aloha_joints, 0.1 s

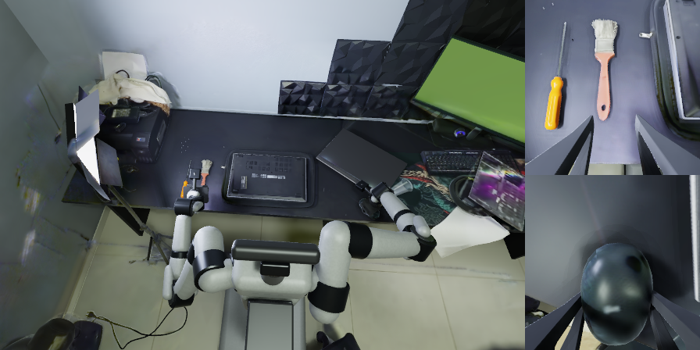R joints -34 68 -50 -88 26 45 -33, 399 -443 19, 11 -3 -99, 60 -79 9, 59. L joints 27 30 28 -145 39 71 3, 406 314 97, 70 0 -72, 1 -100 0, 40. Camera -170 23 1191, 52 2 -85, 6 -100 1
[0.480, 0.527, 0.486, -2.534, 0.678, 1.235, 0.047, 0.44, -0.601, 1.189, -0.868, -1.529, 0.460, 0.793, -0.576, 0.66]

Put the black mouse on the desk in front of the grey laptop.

[0.480, 0.527, 0.486, -2.534, 0.678, 1.235, 0.047, 0.45, -0.601, 1.189, -0.868, -1.529, 0.460, 0.793, -0.576, 0.78]
